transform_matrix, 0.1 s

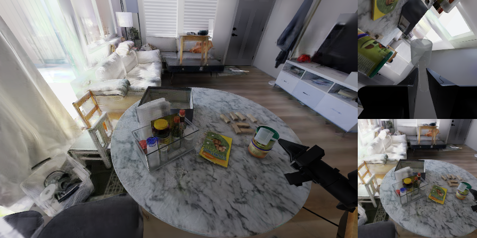R 443 -83 186, 98 -19 9, 6 68 73, 11. Camera 430 393 517, 60 -51 -62, -63 -78 3
matrix: 0.195 0.063 0.979 0.443 0.712 0.678 -0.185 -0.083 -0.675 0.733 0.087 0.186; gripper: 0.011

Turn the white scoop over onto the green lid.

matrix: 0.152 0.152 0.977 0.443 0.312 0.930 -0.194 -0.083 -0.938 0.334 0.094 0.185; gripper: 0.005
